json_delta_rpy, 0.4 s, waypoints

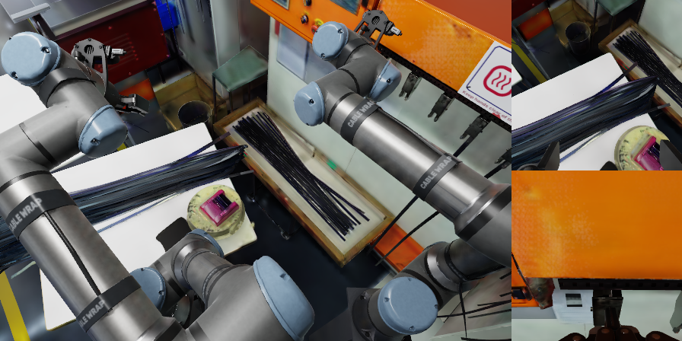R 606 -287 514, 54 -61 -58, -75 -66 0, 0. L 375 370 534, 49 0 -87, 0 -100 0, 88. Camera -141 32 1084, 54 2 -84, 4 -100 -1

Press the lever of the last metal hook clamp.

{"right": {"position": {"x": 7.1, "y": -5.1, "z": 0.1}, "rotation": {"roll": 0.1, "pitch": -0.1, "yaw": -0.1}}}
